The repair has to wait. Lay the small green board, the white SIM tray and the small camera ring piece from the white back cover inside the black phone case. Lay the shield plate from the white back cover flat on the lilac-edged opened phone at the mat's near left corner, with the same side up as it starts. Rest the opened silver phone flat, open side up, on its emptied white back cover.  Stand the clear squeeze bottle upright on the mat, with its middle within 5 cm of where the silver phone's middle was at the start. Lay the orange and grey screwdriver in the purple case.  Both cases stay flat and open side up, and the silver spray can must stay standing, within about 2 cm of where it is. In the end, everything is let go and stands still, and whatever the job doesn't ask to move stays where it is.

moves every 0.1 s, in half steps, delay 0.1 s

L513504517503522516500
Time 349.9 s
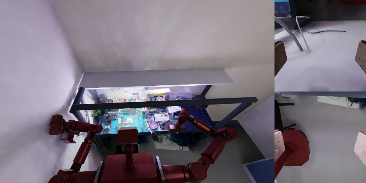C548 R590764351501600501600499507074e652700319 L381721327499600497504497400074e425704337

L524508535508544532500
L530512543508552538500
L534514548508556540500e529590477
L536520552506558540500e505600482
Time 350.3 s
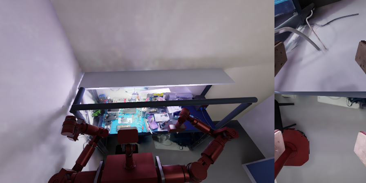C548 R590764351501600501600499507074e652700319 L386723335476597507473500404074e435714332

L533524554504556540500
L543532554502558536500
L553540557498562534500
L565550555495564526500
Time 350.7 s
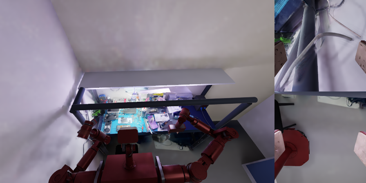C548 R590764351501600501600499507074e652700319 L393727345458588523440492420074e437732327

L576558552493566518500
L582566548488568509500
L584572542484568501500
L584576536482568497500
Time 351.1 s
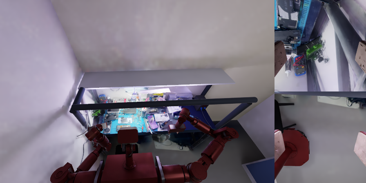C548 R590764351501600501600499507074e652700319 L411741358465584540409479465074e437749318

L586578534482566497500
L589578530482564493490
L589578524482564491490e489532475
L589576522486562491484e487530477
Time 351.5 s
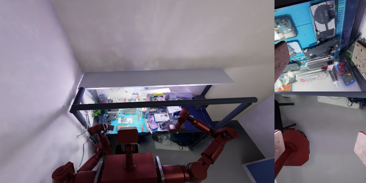C548 R590764351501600501600499507074e652700319 L431758365489591540403482516066e437757310

L589574522486562489486
L589570520487558487485
L589566518487554487487
L570548511488542489490e473508513
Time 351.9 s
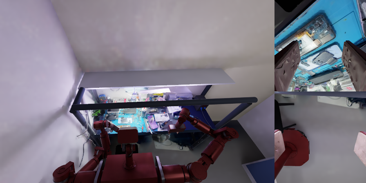C548 R590764351501600501600499507074e652700319 L449774371513595530419493558042e436761307

L546532506492528492493e463508520
L520516505496514496500
L506502502
hold
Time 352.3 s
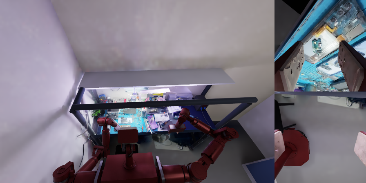C548 R590764351501600501600499507074e652700319 L458780372522595521430501571035e433762309

hold
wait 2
L514512509
L527524517
L535534524498502498500
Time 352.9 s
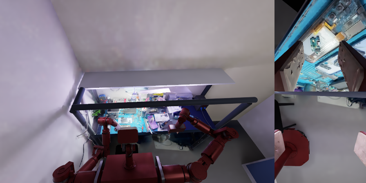C548 R590764351501600501600499507074e652700319 L459781374522595521430500571035e433762309

L541538528e481500515
L537534526e473502519
L527532523500502500500
L517526513
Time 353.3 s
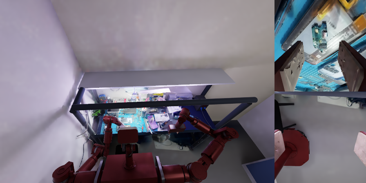C548 R590764351501600501600499507074e652700319 L468789379524595520431502572034e431762311

L508522504
L502520502e470510509
L502522500e463512510
L498512502500502500495
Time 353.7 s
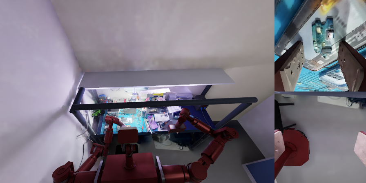C548 R590764351501600501600499507074e652700319 L470794380524595520431502572034e428763311

L498502500500500500495
L500502498498500500493
L500502498498500500493
L500502498500500500493
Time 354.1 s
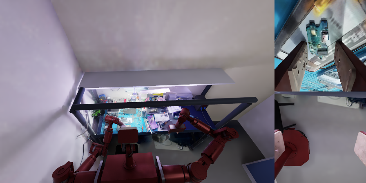C548 R590764351501600501600499507074e652700319 L470794381525595521431502573026e427763312

L500502498500500500493
L500502498500500500493
L500502498500500500493
L500502498498500500493
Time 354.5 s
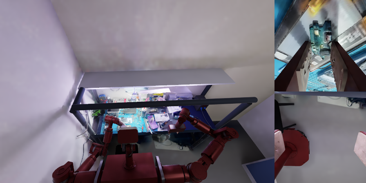C548 R590764351501600501600499507074e652700319 L470794381525595521431502573019e427764312

L500502498498500500495
L500502498500500500495
L500482498500500500506
L500464498
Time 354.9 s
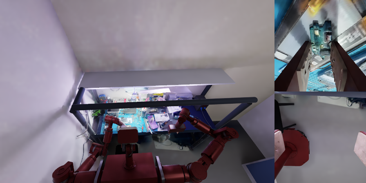C548 R590764351501600501600499507074e652700319 L470794381525595520431503573018e426763312

L500460500
L500464500e485484525
L500480500e483492519
L500494502
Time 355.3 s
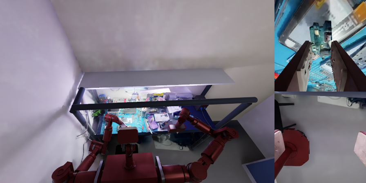C548 R590764351501600501600499507074e652700319 L470787380525595519431503572018e426761316

hold
hold
L505500520504496498500
L510500539508492494500
L519496567514486491500
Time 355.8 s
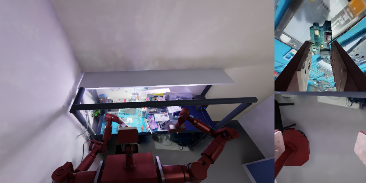C548 R590764351501600501600499507074e652700319 L470786383525594522430502571018e425760317

L526494591519482489500e493482520
L531494602521480487500e493476524
L531494608521480487500
L529494608521480487500
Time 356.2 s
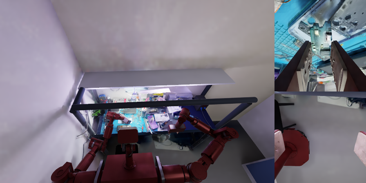C548 R590764351501600501600499507074e652700319 L476786403529587539420500560018e425756320

L531492608523478487500
L529492600521480489500
L528492591521482489500
L521502565514488493500
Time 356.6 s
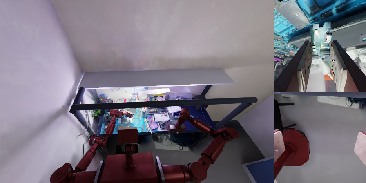C548 R590764351501600501600499507074e652700319 L482785426529577557411499546018e427749325

L514512541506496496500
L509522526
L507524518
L506514508500500500515
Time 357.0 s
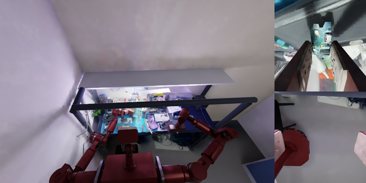C548 R590764351501600501600499507074e652700319 L484788434529573562409500542018e429743327

L502500502502500500515
hold
hold
hold
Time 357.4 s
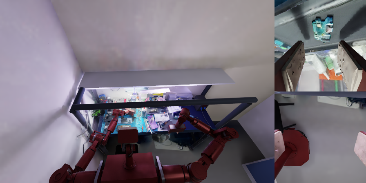C548 R590764351501600501600499507074e652700319 L485789436529573562409500542033e429741328

hold
L496480490
L491460480
L498472454494520508500
L505488430489540515500
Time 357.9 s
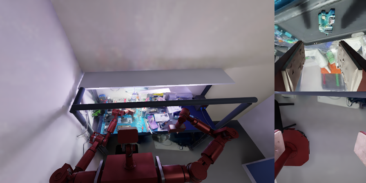C548 R590764351501600501600499507074e652700319 L486784431530574560411499546033e429744326

L510496416487550517500
L512506408487556521500
L512508408487556521500
L512506408485556521500
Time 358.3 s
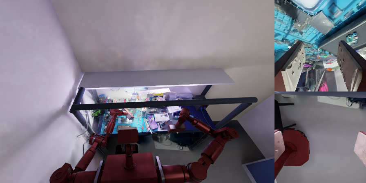C548 R590764351501600501600499507074e652700319 L487784413538584539437493577033e427746326

L512506408485558521500e497480514
L512504408487558521500e503476514
L512504412487554521500
L512504416487552521500
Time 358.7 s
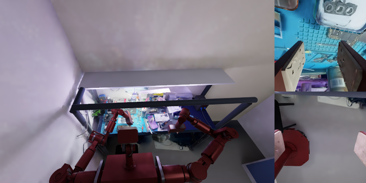C548 R590764351501600501600499507074e652700319 L489786393534593513478495597033e427743328

L509502440491538516500
L506500462496524510500
L503500482498512504500
hold
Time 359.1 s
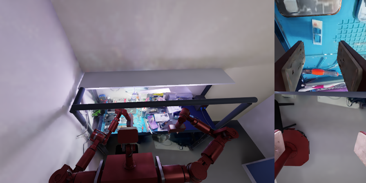C548 R590764351501600501600499507074e652700319 L491786381526597499504500600033e431739328

hold
hold
L508520498
L514542497
L510540496
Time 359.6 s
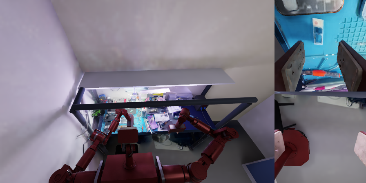C548 R590764351501600501600499507074e652700319 L492789381526596499504500600033e432740328

L506530496
L502526498
L500526500
L500514500500502500495
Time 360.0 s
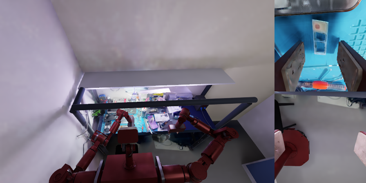C548 R590764351501600501600499507074e652700319 L494795381526596499505500600033e432742326

L500504500500502500495
L500502500500500500494
L500500500500500500494
L500502500500500500494
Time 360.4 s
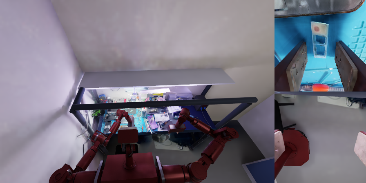C548 R590764351501600501600499507074e652700319 L494796381527596499505500600028e432742326

L500502500500500500494
L500500500500500500494
L500500500500500500494
L500502500500500500494
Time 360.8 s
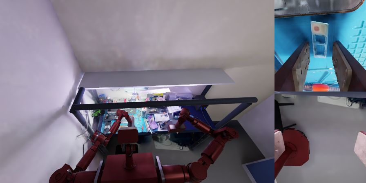C548 R590764351501600501600499507074e652700319 L494796381527596499505500600022e432742326

L500502500500500500495
L498500500500500500494
L498506496500500502494
L500500498500500500494
